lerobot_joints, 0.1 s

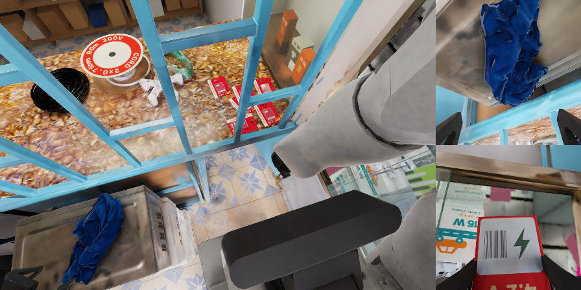R joints 24 -191 -12 144 -86 -45 18, 311 -299 93, 6 -75 -66, 99 11 -2, 50. L joints 16 156 -69 -138 -105 9 -24, 209 513 103, 40 -14 -91, 59 80 13, 89. Camera 166 89 722, 40 -13 -91, -30 -95 0
{"right_j1.pos": 23.7, "right_j2.pos": -190.8, "right_j3.pos": -11.9, "right_j4.pos": 143.5, "right_j5.pos": -86.2, "right_j6.pos": -44.6, "right_j7.pos": 17.8, "right_grip.pos": 55, "left_j1.pos": 16.4, "left_j2.pos": 156.1, "left_j3.pos": -68.8, "left_j4.pos": -137.7, "left_j5.pos": -104.9, "left_j6.pos": 8.6, "left_j7.pos": -23.6, "left_grip.pos": 99}

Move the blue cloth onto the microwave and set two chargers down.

{"right_j1.pos": 23.1, "right_j2.pos": -190.0, "right_j3.pos": -15.7, "right_j4.pos": 142.1, "right_j5.pos": -83.0, "right_j6.pos": -43.3, "right_j7.pos": 19.1, "right_grip.pos": 51, "left_j1.pos": 16.4, "left_j2.pos": 156.1, "left_j3.pos": -68.8, "left_j4.pos": -137.7, "left_j5.pos": -104.9, "left_j6.pos": 8.6, "left_j7.pos": -23.6, "left_grip.pos": 100}
